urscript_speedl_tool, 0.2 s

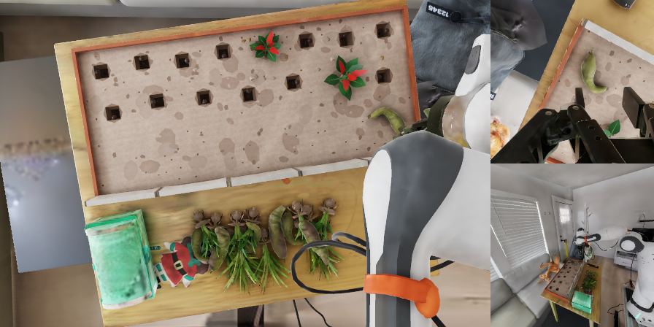R 279 637 14, 3 100 2, -82 4 -57, 42. Camera 777, 5 100 -6, 100 -5 0

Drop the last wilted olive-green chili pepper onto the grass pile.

speedl(in_tool([-0.008, -0.027, 0.001, 0.02, 0.00, 0.00]), a=5)
rq_move(131)
